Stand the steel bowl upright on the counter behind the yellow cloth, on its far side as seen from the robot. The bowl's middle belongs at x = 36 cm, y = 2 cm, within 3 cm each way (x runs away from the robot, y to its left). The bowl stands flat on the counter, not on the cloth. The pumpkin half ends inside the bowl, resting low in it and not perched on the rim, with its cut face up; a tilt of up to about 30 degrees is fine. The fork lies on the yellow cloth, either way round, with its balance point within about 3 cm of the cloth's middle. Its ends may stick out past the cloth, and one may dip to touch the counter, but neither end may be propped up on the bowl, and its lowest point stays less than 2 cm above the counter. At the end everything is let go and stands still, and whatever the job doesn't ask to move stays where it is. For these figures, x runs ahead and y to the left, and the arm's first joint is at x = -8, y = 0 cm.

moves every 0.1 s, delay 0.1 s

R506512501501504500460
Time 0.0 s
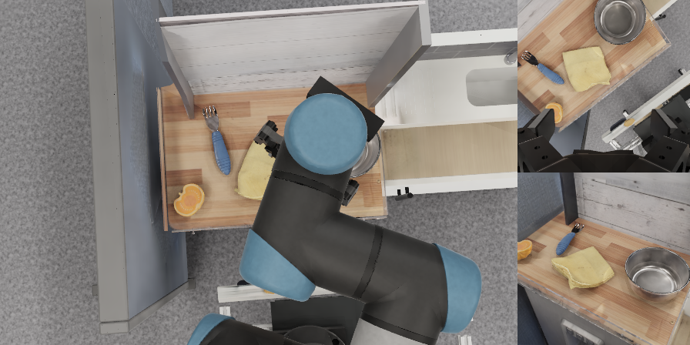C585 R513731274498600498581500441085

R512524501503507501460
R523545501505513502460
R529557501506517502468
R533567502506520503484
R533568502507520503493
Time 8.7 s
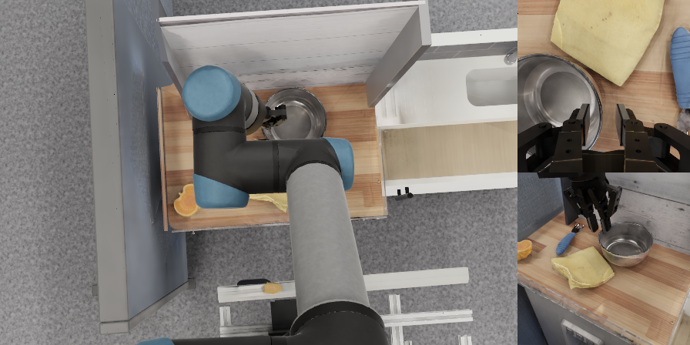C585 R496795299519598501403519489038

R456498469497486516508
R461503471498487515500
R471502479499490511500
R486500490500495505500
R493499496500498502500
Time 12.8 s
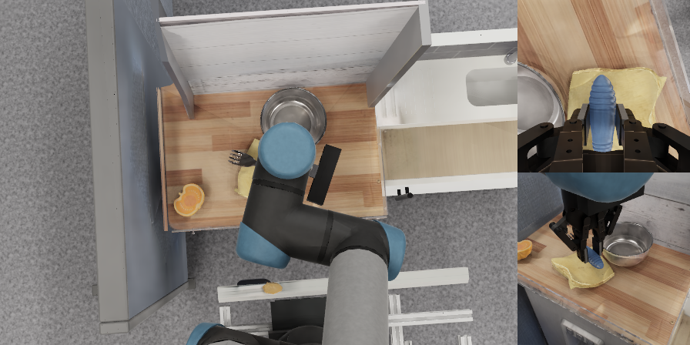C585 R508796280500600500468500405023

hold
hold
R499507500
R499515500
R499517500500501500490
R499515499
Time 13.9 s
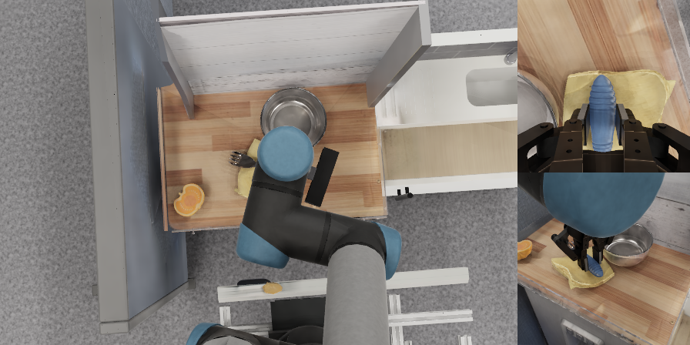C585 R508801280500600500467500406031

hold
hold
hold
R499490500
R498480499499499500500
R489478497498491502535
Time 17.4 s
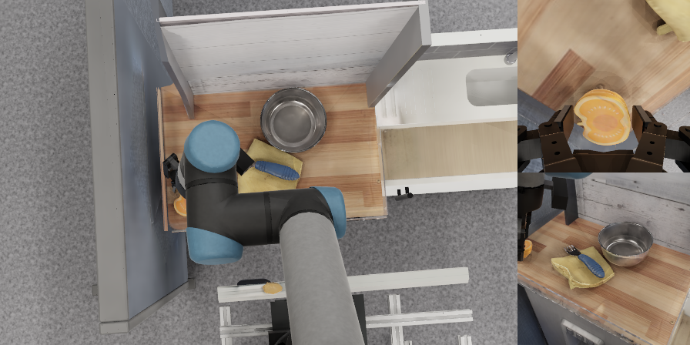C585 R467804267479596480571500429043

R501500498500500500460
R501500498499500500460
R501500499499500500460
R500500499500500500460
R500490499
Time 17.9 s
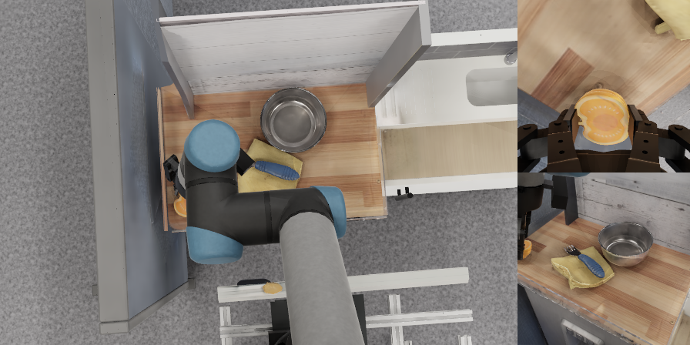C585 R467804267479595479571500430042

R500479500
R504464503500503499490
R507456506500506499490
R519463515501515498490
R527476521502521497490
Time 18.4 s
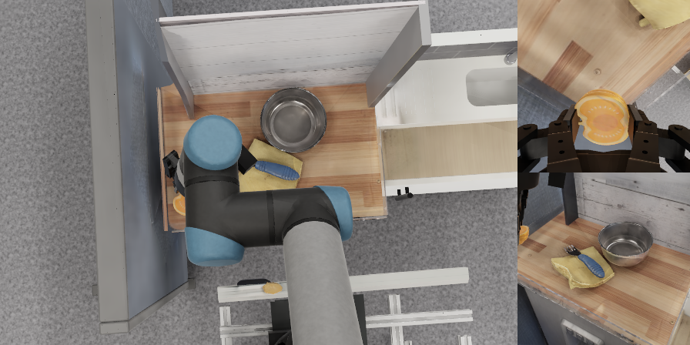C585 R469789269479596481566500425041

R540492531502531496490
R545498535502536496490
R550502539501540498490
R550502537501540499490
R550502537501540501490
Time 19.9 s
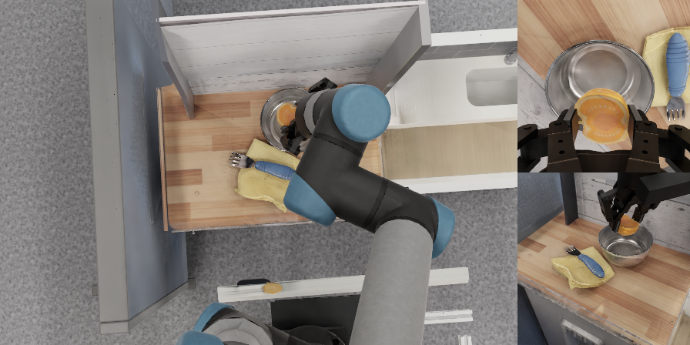C585 R514789303474596514450500413041

hold
R500512503
R500524506
R500532505
R500531502
R499524499
R499518499
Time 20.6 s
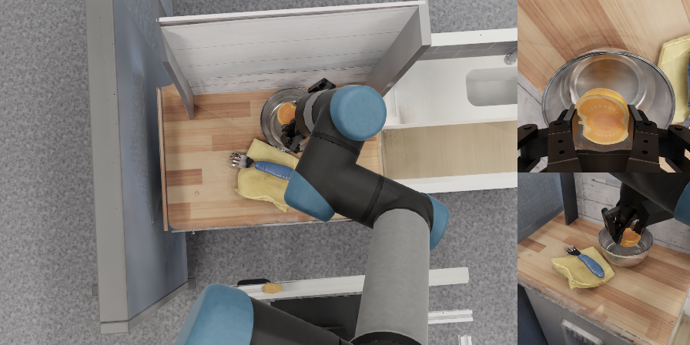C585 R514800305475596515450500413041

R499509498
R499505498
R499501498499500500514
R499501499499500500512
R499501499500500500512
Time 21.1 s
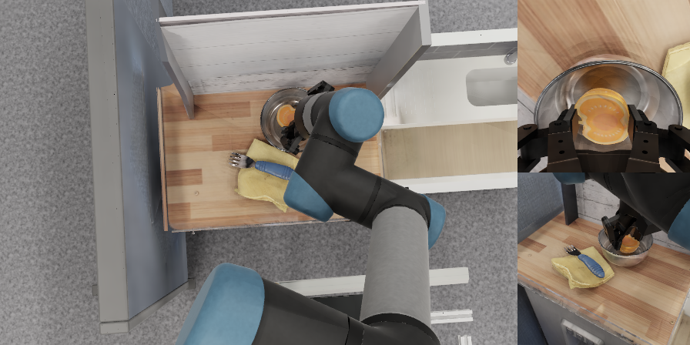C585 R514802304475596514450500413048

R499500500500500500506
hold
hold
hold
R500488500
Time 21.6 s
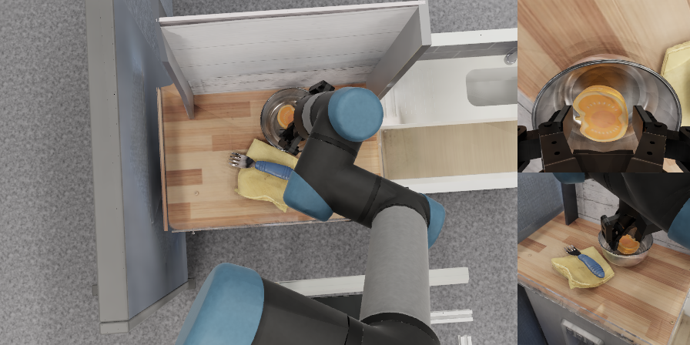C585 R514802304474596514450499413054

R500476499
R501457490
R502448482
R502453480
R502466483
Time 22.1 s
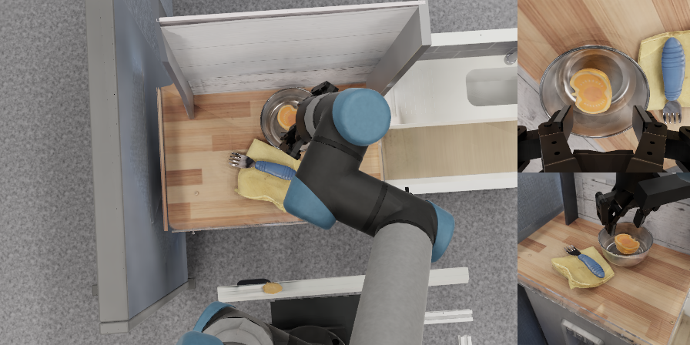C585 R514785299474596514450499413054

R501484491
R501493496
hold
hold
hold
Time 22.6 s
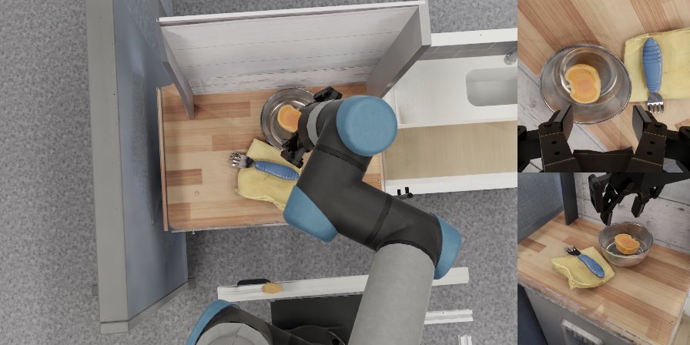C585 R514781297475596514450500413054

hold
hold
hold
hold
hold
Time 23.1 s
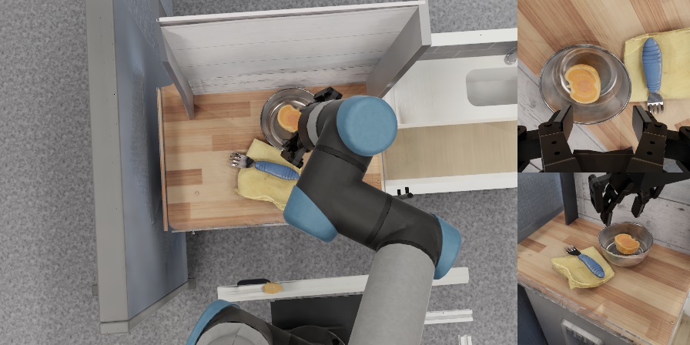C585 R514781297475596514450500413054

hold
hold
hold
hold
hold
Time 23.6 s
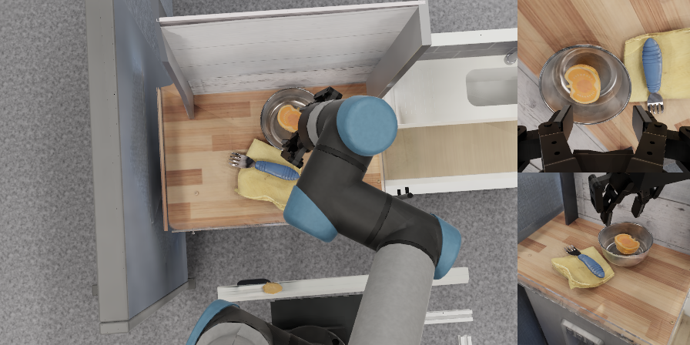C585 R514781297475596514450500413054

done
